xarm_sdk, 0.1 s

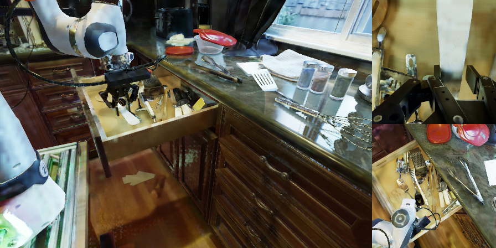R 242 304 -83, -3 2 -100, -97 -26 2, 35. Camera 220 -392 293, 31 78 -55, 93 -37 0
arm.set_servo_cartesian([242.1, 304.5, -82.9, 178.8, 1.8, -75.0])
arm.set_gripper_position(359)

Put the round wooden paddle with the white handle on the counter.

arm.set_servo_cartesian([248.9, 280.7, -1.6, 180.1, 0.1, -76.1])
arm.set_gripper_position(0)
